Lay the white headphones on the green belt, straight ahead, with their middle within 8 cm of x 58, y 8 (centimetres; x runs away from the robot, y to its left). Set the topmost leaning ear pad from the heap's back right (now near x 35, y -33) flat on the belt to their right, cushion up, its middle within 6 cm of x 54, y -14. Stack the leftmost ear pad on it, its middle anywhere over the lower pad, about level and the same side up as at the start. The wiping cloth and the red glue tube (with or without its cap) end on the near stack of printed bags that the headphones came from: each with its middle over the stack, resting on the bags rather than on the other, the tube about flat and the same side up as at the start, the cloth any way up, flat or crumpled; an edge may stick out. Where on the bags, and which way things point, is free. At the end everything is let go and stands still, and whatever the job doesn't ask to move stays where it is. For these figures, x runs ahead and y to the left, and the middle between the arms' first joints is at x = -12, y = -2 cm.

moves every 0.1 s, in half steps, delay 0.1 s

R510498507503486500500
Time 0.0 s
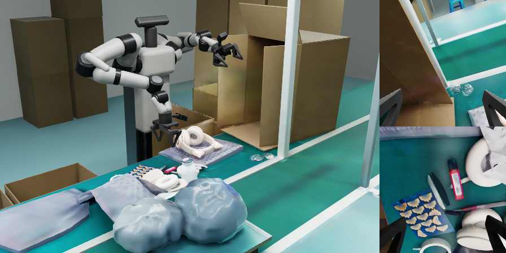C520 R476672674502600500567499426089e398586676 L554599748559536428419528448089e488594855

R522492514506472500500
R526490516507464501494
R525492514507462501494
R525492514507464501494e518478500
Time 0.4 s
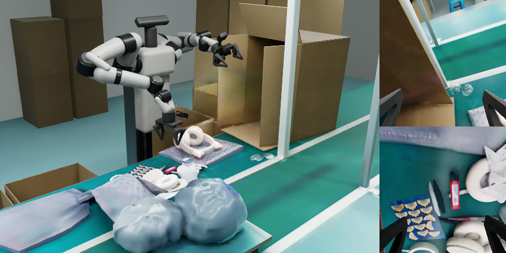C520 R480671677502600505580502440085e399585676 L554599748559536428419528448089e488594855

R524492516507464501500e521478497
R531484514507464498495
R531486514507462498500
R529490510506464500494
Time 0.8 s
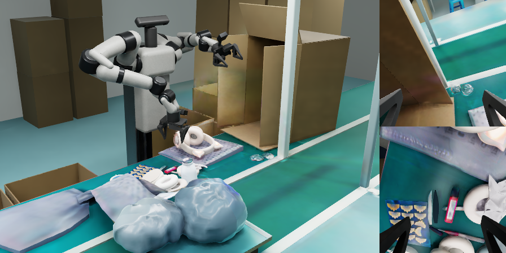C520 R484671682498599512593506464078e403583675 L554599748559536428419528448089e488594855

R526492513506464500500
R529492515506464500495
R526494516507464501500
R526496516507462501495
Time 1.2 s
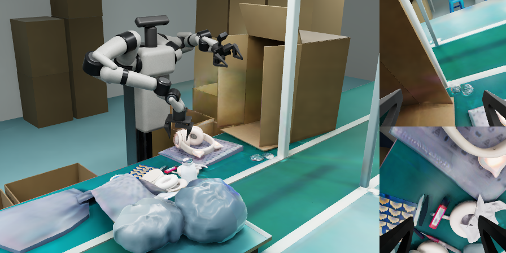C520 R489670686494598517599507493071e408586673 L554599748559536428419528448089e488594855

R525498517507462501500
R527500518507464501495
R527500518508464500500
R527502518507462498495e541512491
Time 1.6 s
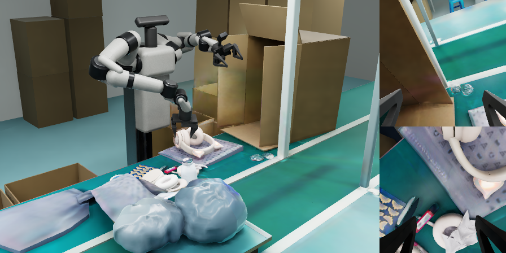C520 R494670690488597521598507520064e414590671 L554599748559536428419528448089e488594855

R525502517506462500500e544510493
R528498517506464500495
R527500521507464501500
R524502521508464500494
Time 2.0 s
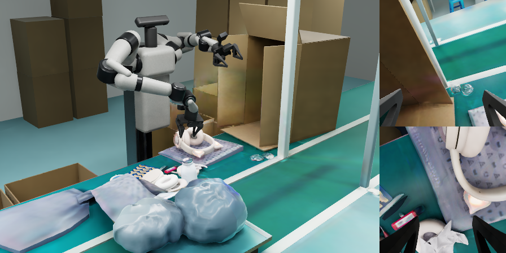C520 R498671693483596522591506542059e422593670 L554599748559536428419528448089e488594855

R527502521508462500500
R516502512504478501500e541492502
R516502512504482501500e541484505
R518496510504478498500
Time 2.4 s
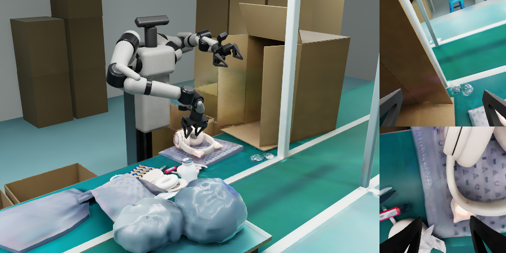C520 R501673696478595522580504560054e430596669 L554599748559536428419528448089e488594855

R521498513504478498500
R513496509504486498500
R510498507503490500494e524482506
R507498504503490500494e529476507
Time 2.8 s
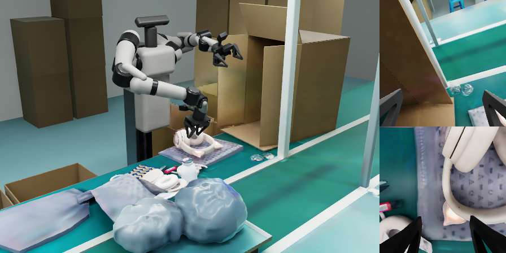C520 R504673698475594522571502570051e437595670 L554599748559536428419528448089e488594855

R513494506501486499500
R515494511504486498500
R513496509504488498500
R507498507503490500500e525486509
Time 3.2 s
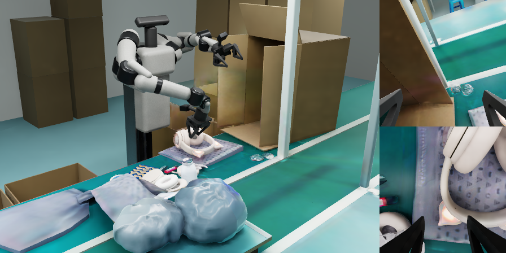C520 R505673699473594521565501576047e441594671 L554599748559536428419528448089e488594855

R507498504e519482506
R507494501
R504494501
R503496500
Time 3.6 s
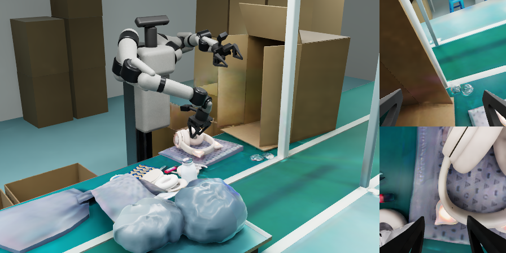C520 R506673699473594521562501578047e444592672 L554599748559536428419528448089e488594855

R503496500
R501496499
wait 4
R489516506
R479534511
R468556514
R461570519
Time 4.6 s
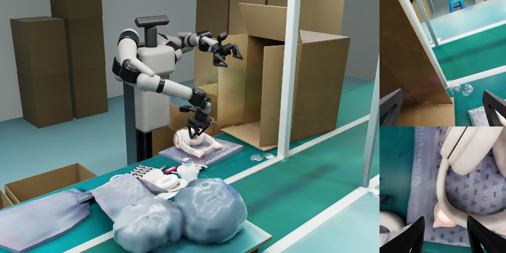C520 R505676701474594522563499578047e443593672 L554599748559536428419528448089e488594855

R474548511
R484540509
R486546509
R484550512
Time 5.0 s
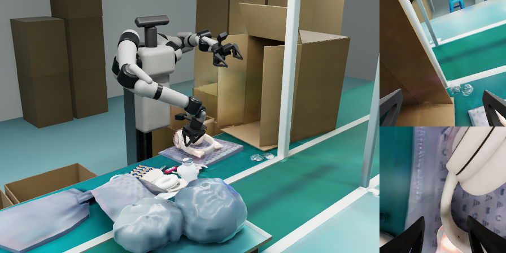C520 R500687703474594521563500578047e441599672 L554599748559536428419528448089e488594855

R485544514
R491530508
R495522506
R497512503499500501460
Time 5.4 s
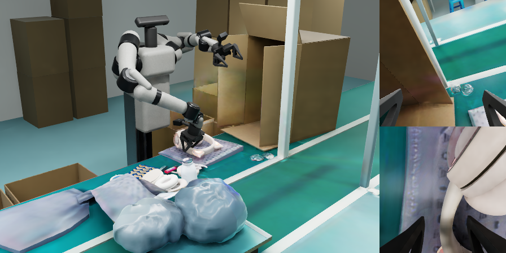C520 R498692705474594522563499578047e440602672 L554599748559536428419528448089e488594855

R497508503499500501460
R499506499499500501467
R499506499499500501486
R497504500499500501486
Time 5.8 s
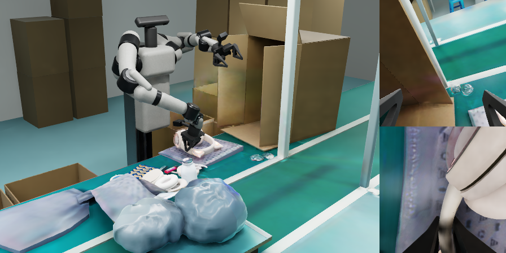C520 R498693705474594522563499578014e440602672 L554599748559536428419528448089e488594855

R497504500499500501486
R499492501
R499480501
R500460494497502500490
R505440491499504499490
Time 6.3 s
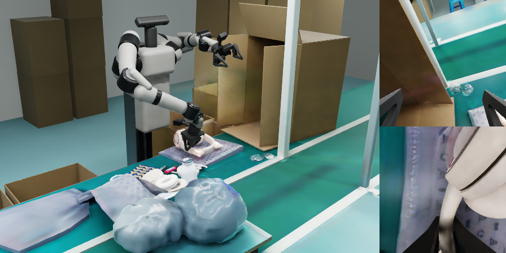C520 R498691705473594522563500578014e440601672 L554599748559536428419528448089e488594855

R516428479499514499490
R525424472500520500490
R520450478500514497490
R512476489
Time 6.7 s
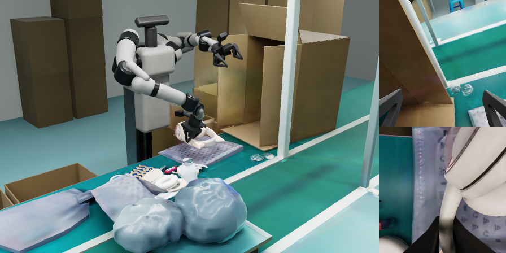C520 R500679701475594524570501571014e438594671 L554599748559536428419528448089e488594855

R500496500
R503496503
R503496503
R503496503
R503496503
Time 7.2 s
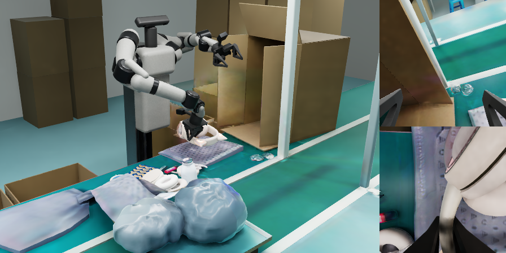C520 R500678701476594524571501571014e437593671 L554599748559536428419528448089e488594855

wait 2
R519500490500512500490
R537502480500526500490
R551502470500538497490
R558500471501540496490
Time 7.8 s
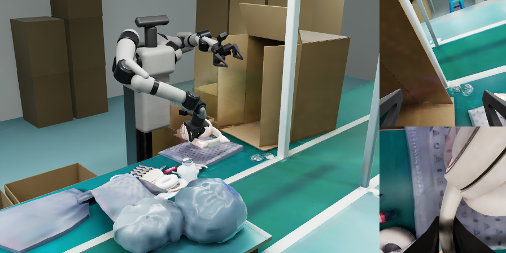C520 R505679698480594527581501559014e438593671 L554599748559536428419528448089e488594855

R558500471501540496490
R558502471501540496490
R559500473503540497490
R561498471503540497490
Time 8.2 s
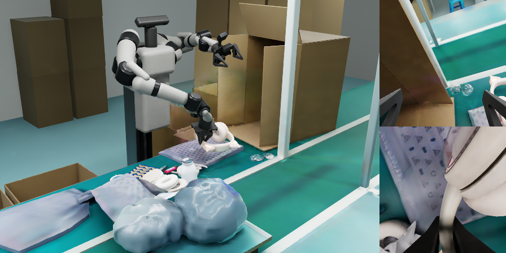C520 R515680692489595530593499537014e439595671 L554599748559536428419528448089e488594855

R561498474501540496490
R559500473501540496490
R559500473501540496490
R561498471501542496490
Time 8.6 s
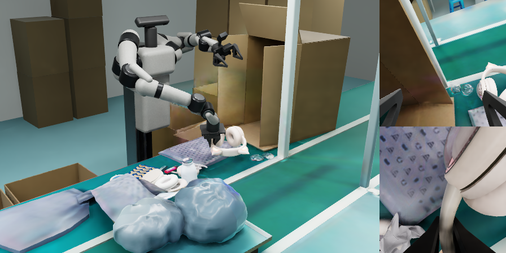C520 R527681685501595532600497506014e443598672 L554599748559536428419528448089e488594855

R561498474501540496490
R562498472501540496490
R561498474501540496490
R561498474501540496490
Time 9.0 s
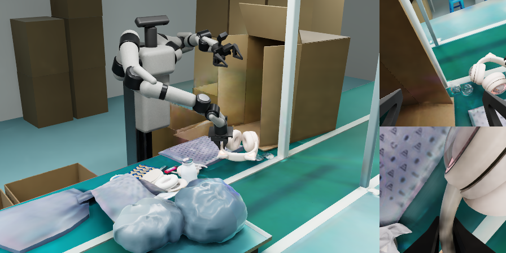C520 R537681679511595530598495480014e447600673 L554599748559536428419528448089e488594855

R561498474503540497490
R562498472503540494490
R561496474503540494490
R560498475501538496490
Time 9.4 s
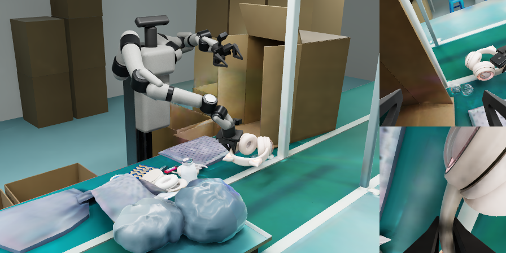C520 R548682672521595525588493453014e454603675 L554599748559536428419528448089e488594855

R564504474501538496490
R567510474501538496490e557530532
R564526477503532497490
R554540481503524497490
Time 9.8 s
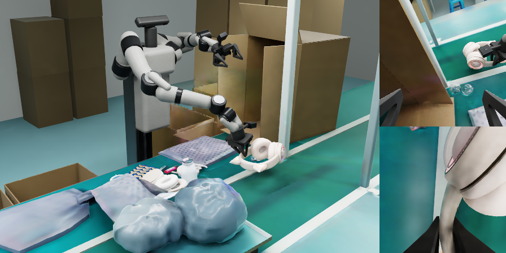C520 R560683665529594518571491430014e463607680 L554599748559536428419528448089e488594855

R537536495501514499490
R530530503
R527526500
R521526503
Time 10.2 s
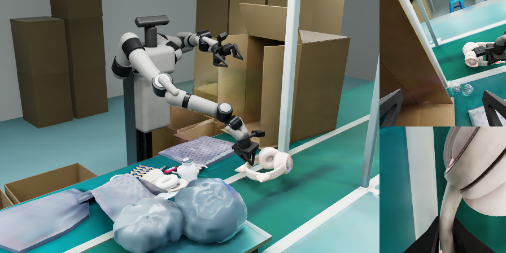C520 R566691660532594514564490424014e473611688 L554599748559536428419528448089e488594855

R512520511
R509518514
R510514509
R509516508
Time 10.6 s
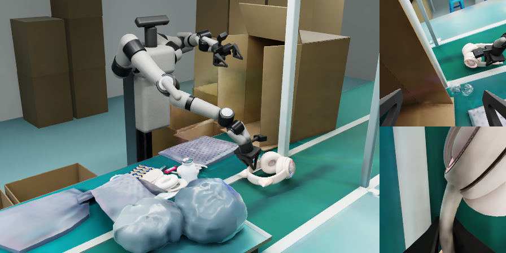C520 R567695659532594514563490423014e478613692 L554599748559536428419528448089e488594855

R509514511
R511510512
R511502512
R511502512
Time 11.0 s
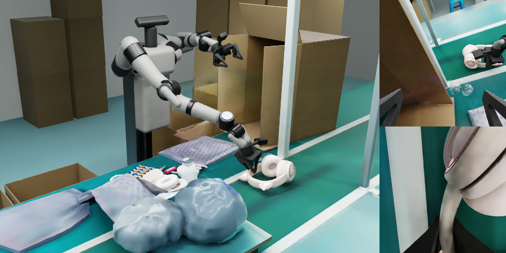C520 R568699659531594514563490423014e479618694 L554599748559536428419528448089e488594855

R509502508
R507506507
R506504511503498500535
R506500514503498500535
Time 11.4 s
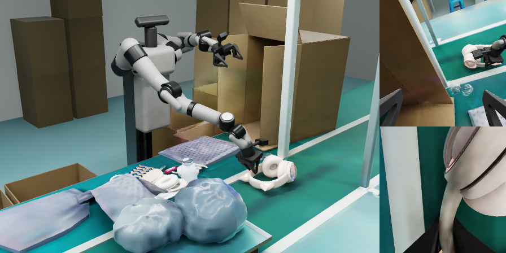C520 R569699658532594514563490423019e479621695 L554599748559536428419528448089e488594855

R502500510503498500529
R502500510503498500508
R502500507
R500500506
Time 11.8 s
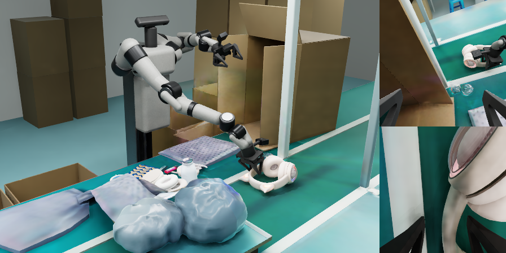C520 R570699659533593515564490423047e480621696 L554599748559536428419528448089e488594855

R500502506
R499502504
hold
hold
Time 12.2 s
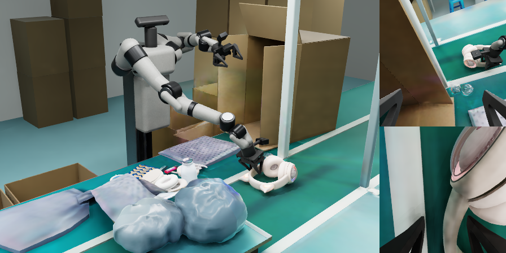C520 R570699660533593516564490424047e480621696 L554599748559536428419528448089e488594855

R498500496
R498500496
hold
hold
